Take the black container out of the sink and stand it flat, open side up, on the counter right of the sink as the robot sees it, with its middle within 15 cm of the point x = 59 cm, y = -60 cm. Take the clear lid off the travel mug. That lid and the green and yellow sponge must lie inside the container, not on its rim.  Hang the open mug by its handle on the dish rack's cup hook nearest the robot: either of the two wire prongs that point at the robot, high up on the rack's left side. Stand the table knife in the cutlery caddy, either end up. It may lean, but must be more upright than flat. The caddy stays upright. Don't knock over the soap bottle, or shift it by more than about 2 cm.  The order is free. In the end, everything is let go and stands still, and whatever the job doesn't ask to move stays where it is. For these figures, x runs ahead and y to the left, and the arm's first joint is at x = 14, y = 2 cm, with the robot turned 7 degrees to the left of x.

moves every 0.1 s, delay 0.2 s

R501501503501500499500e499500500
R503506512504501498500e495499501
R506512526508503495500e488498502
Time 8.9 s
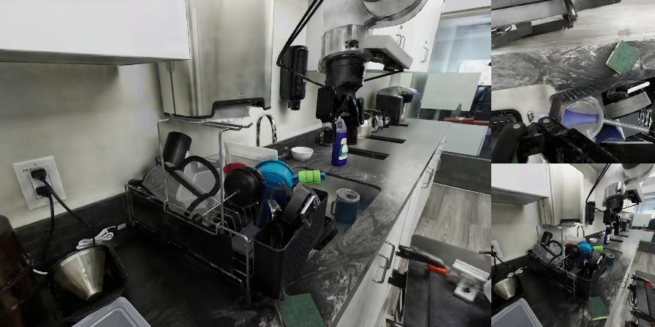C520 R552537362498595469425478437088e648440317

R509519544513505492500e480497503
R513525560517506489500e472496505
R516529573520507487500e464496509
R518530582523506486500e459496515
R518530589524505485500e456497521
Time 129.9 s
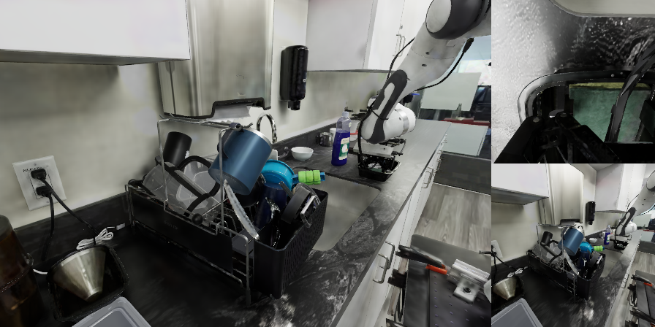C520 R644605489518597519427501568066e628469388

hold
R499498499
R499499498
R499499498
R500499498
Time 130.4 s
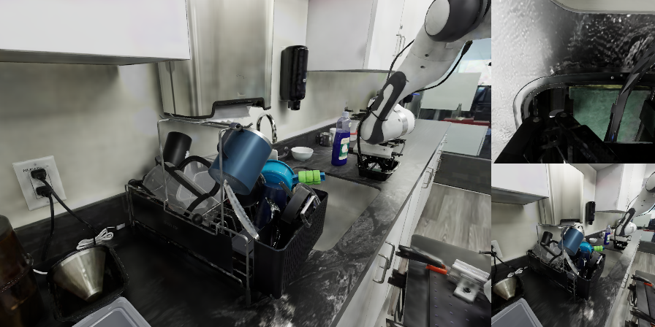C520 R644606490517597519426500567066e629470388

R500499498
R500499498
R500499498
R500499498
R500499498500500500515
R500499498500500500515
R500499498500500500515
R500499498500500500509
R500499498
R500499498
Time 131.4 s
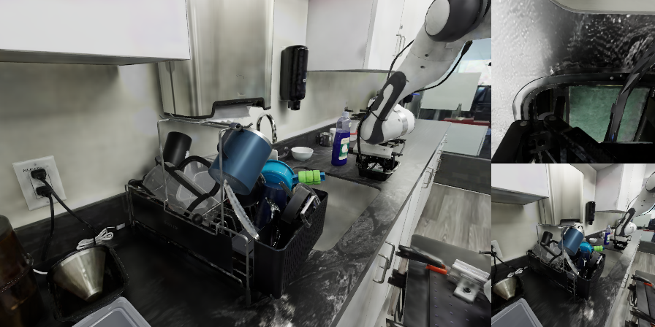C520 R644606490517597519426500567081e629470388

R500499498
R500499498
R500499498
R500498499
R500498499
R500486499
R500474500
R500464498
R501458495
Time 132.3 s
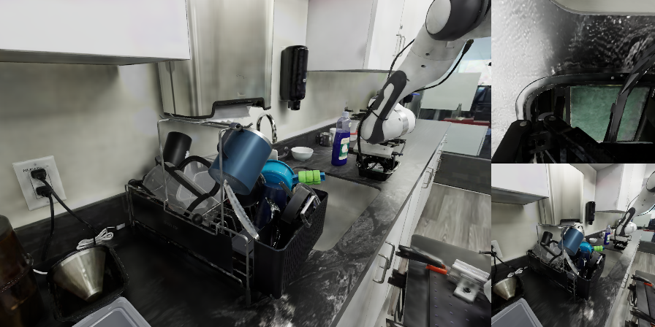C520 R644605490517597519426500567081e629469387

R502456491
R503455488
R504455485
R505455483
R505455482
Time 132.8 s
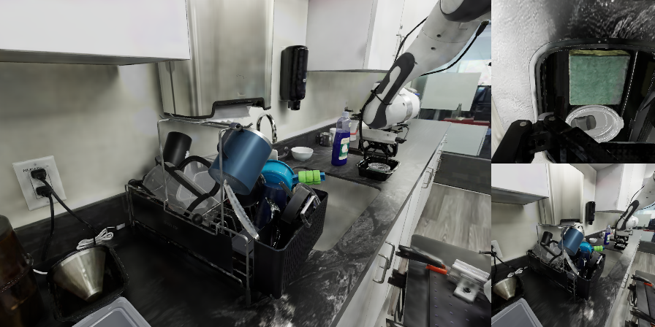C520 R644589490517596521426498567081e630461380

R505454481
R504468485
R502481489
R502494493
R502501496
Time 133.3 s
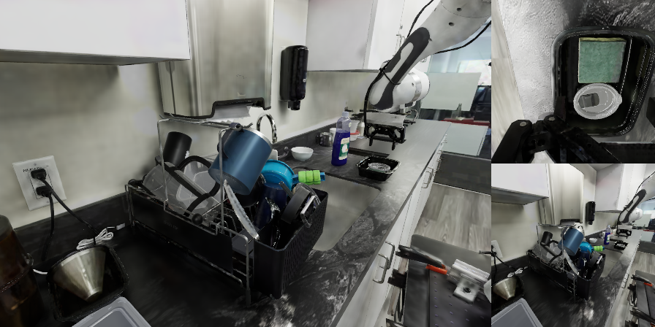C520 R646574486516596521426498567081e631453371

R502503498
R502501499
R502500501
R502500502
R502500503
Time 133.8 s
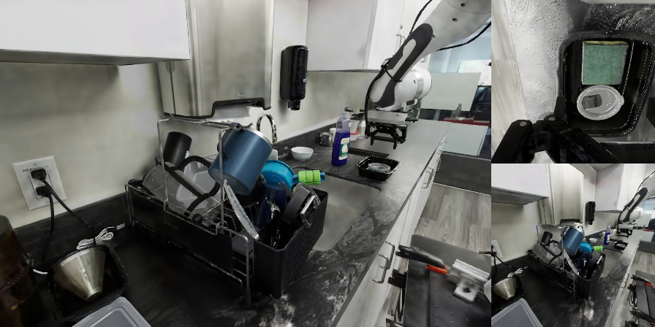C520 R646573484517597520426499567081e632452369

R502499503
R501499504
R501499504
R501500503
R501501502
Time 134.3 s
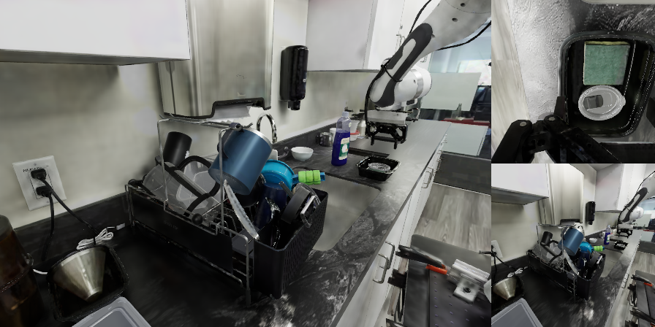C520 R646573484517597519426500567081e631452369

R501502502
R500503501
R500502501
R500502501
hold
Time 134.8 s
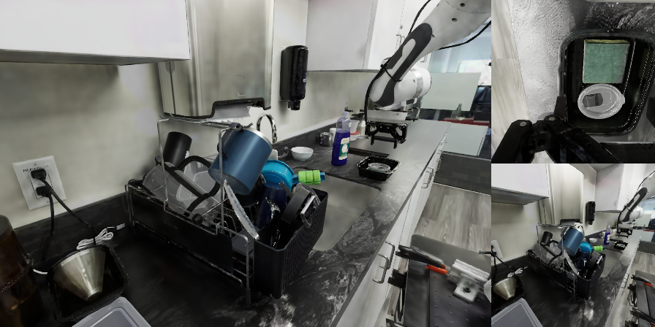C520 R646573484517597519426500567081e631452369

hold
hold
hold
hold
hold
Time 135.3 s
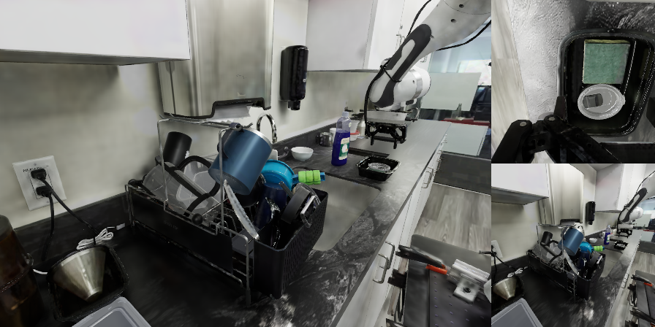C520 R646573485518597519426500567081e631452370

hold
hold
hold
hold
hold
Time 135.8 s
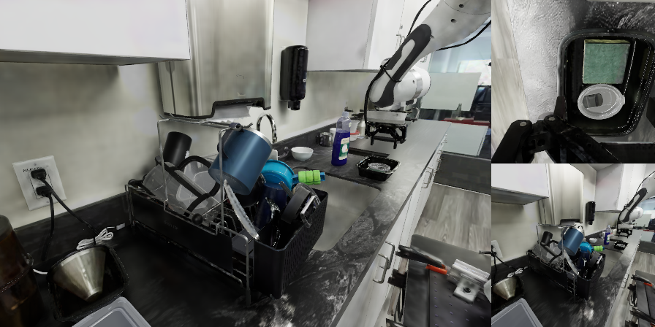C520 R646573485518597519426500567081e631452370

hold
hold
hold
hold
hold
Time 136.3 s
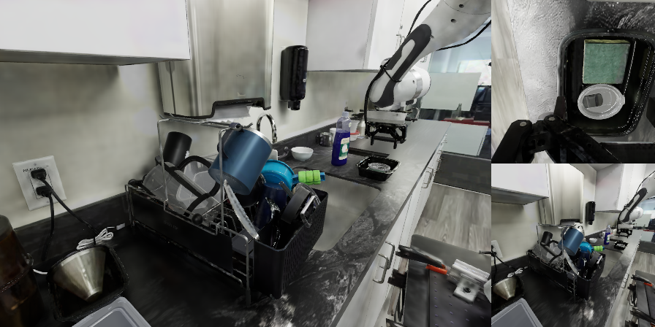C520 R646573485518597519426500567081e631452370

done
